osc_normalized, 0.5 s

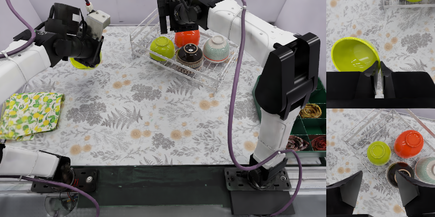R 467 -43 222, 73 29 -62, 29 -95 -10, 73. L 357 210 188, 67 -23 -70, -46 -87 -16, 5. Camera -136 -8 706, 50 0 -87, 0 -100 0

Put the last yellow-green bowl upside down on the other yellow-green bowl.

[-0.331, -0.180, 0.123, 0.736, 0.113, -0.138, -0.72, -0.255, -0.432, 0.352, -0.761, -0.064, -0.212, 1.00]
